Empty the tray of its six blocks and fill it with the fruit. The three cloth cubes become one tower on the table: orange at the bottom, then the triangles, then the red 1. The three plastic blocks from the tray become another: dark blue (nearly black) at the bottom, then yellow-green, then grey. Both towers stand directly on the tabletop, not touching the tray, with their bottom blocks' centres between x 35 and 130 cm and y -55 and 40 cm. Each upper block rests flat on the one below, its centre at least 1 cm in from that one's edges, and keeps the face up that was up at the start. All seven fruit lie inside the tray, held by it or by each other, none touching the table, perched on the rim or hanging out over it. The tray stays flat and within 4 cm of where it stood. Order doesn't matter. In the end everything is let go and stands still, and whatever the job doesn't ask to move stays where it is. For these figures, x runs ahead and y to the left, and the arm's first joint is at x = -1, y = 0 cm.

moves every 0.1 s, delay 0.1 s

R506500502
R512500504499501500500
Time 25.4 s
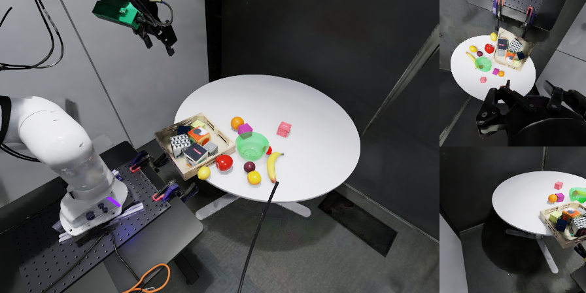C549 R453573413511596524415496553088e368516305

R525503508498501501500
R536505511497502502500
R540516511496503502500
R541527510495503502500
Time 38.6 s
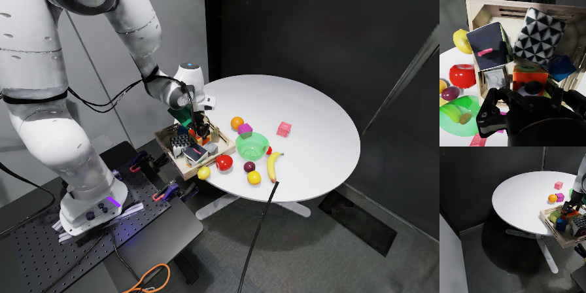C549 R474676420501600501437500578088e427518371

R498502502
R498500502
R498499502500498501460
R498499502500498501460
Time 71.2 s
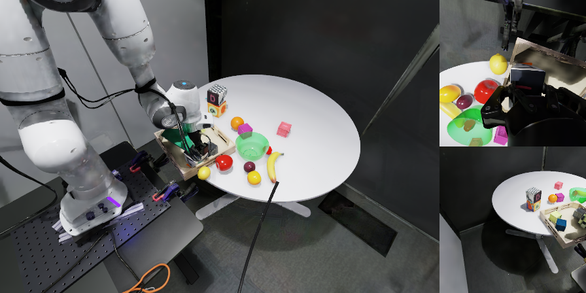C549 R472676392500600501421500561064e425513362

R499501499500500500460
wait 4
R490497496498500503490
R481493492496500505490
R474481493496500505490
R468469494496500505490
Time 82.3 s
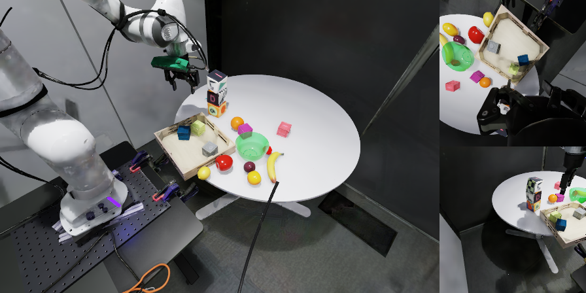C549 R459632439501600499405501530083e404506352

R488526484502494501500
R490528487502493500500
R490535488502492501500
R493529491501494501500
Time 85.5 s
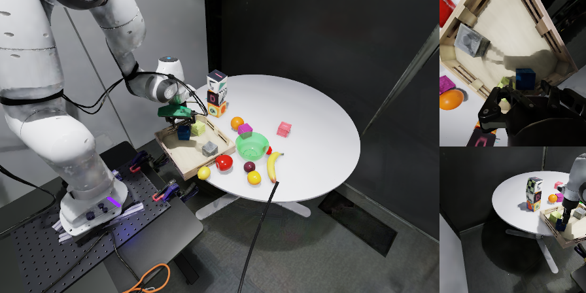C549 R453674432501600501400501510077e419516374

R499499498
R499499498
R499499498
hold
hold
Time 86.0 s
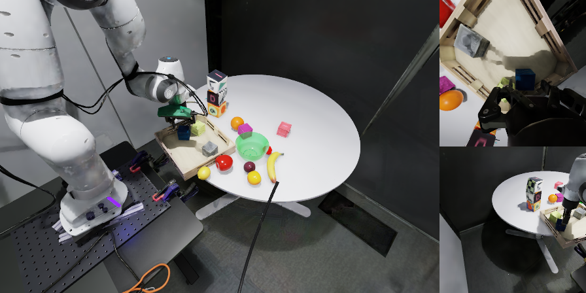C549 R453674431500600500400500510077e420517374

hold
R502504502501498500500
R503509504502496500500
R503515504502497500500
R504520504
R504524505
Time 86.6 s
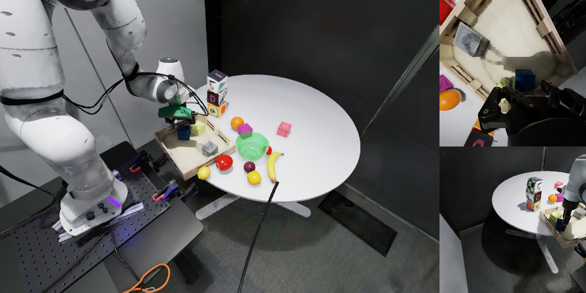C549 R453676431500600500400500507077e420518375

R505526505
R504523504
R504521504501499499500
R503515504
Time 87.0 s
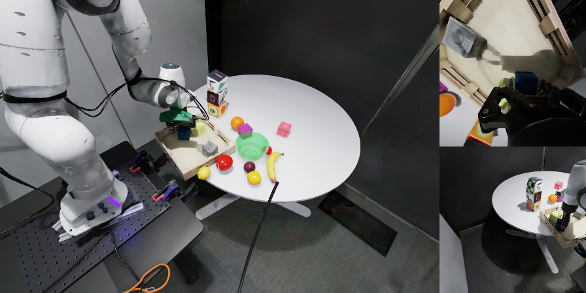C549 R453682431499600499400499507077e423520379

R503510504
R502506505
R502504505
R502504505502500499460
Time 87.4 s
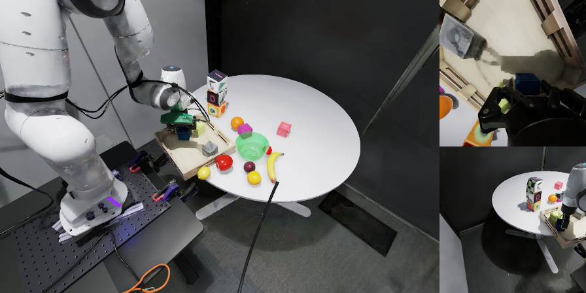C549 R453683430499600498400499506077e424522380

R502504505502500499460
R501504504502500499460
R501503503501500500460
R500502501501501500460
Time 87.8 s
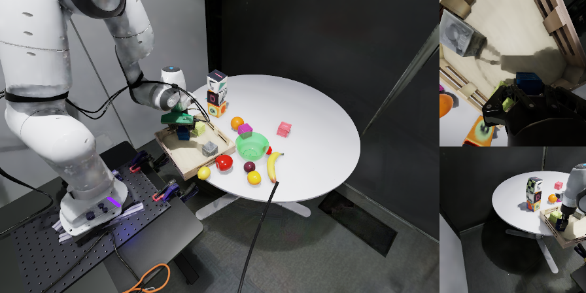C549 R454684432500600500400500506048e424522381

R500501501500501500460
R500501500500501500460
R500501500500501500460
R500501500500501500460
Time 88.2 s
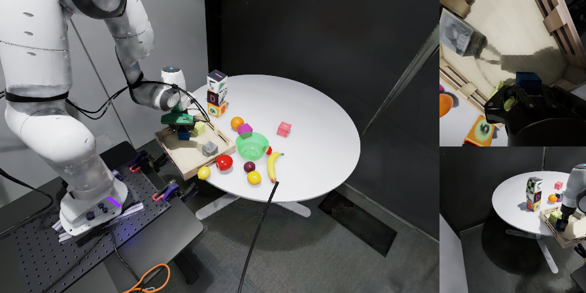C549 R454684432500600500400500506046e424522381

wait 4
R496497494498501502490
R491493487495501503490
R489480484495501504490
R486467481494501504490
R486448483496503503490
R486432485497506502490
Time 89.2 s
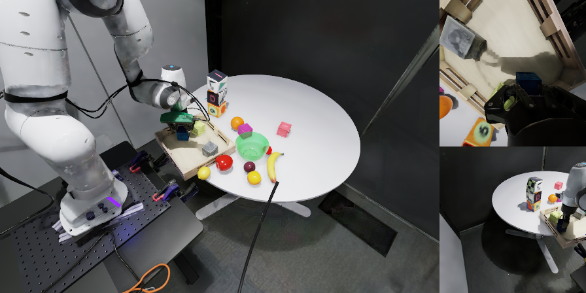C549 R453680430498600496400499505046e421519377

R489435500499508501490
R490445514500510501490
R491458526500510501490
R491475520500508502490
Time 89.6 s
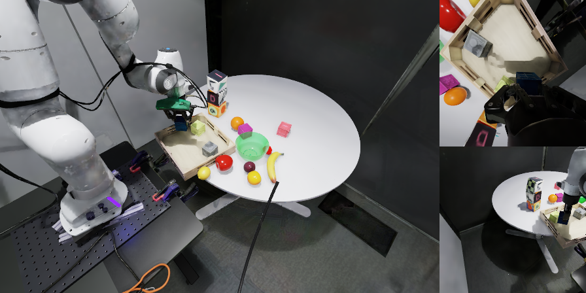C549 R453664433500600497401501511046e415513369

R492486527499508503490
R493493533499509503490
R495496542499510503490
R494499537499508503490
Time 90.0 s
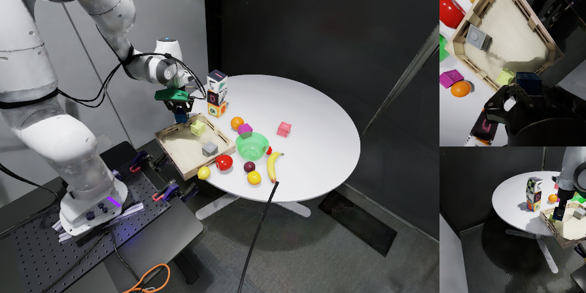C549 R453661442501600498401501517046e415513370

R494503540499508503490
R495506542499509503490
R496507546499509502490
R496506538499508503490
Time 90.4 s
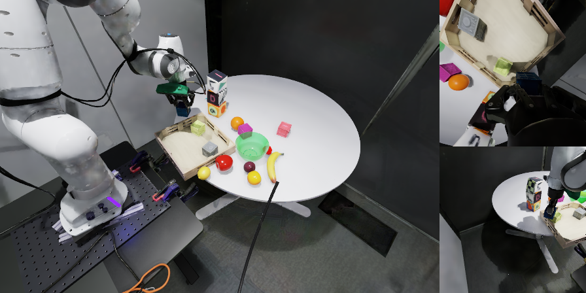C549 R453662455501600499403502523046e416517377

R497511538499508502490
R498515538499508502490
R499519541499509502490
R499517533499507502490
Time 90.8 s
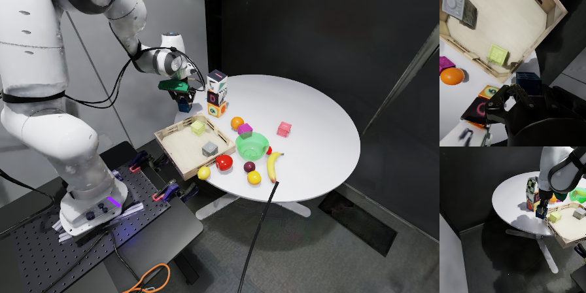C549 R454665466502600501404501528046e419523384

R499523526498507502490
R500525519498507502490
R500526515499507502490
R499524514499507502490
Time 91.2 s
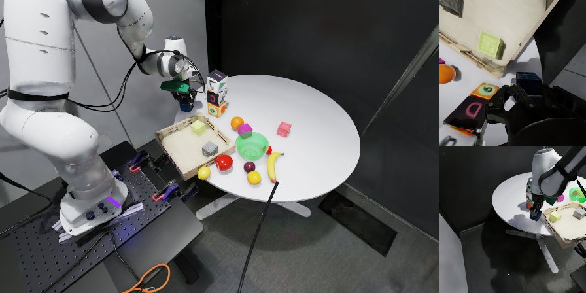C549 R454673473501600500405501533046e421529391

R499518512500506501490
R499515510500505501490
R498512507500504501490
R498510505500504501490
